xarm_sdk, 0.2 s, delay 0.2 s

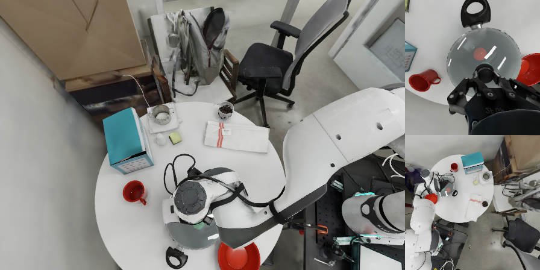R 635 157 150, -1 0 -100, -94 35 1, 46. Camera 599 211 903, 11 -44 -89, -97 -25 1
arm.set_servo_cartesian([635.4, 157.2, 149.9, 179.6, -0.4, -110.5])
arm.set_gripper_position(440)

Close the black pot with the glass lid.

arm.set_servo_cartesian([636.3, 157.6, 149.0, 179.7, -0.1, -110.5])
arm.set_gripper_position(57)
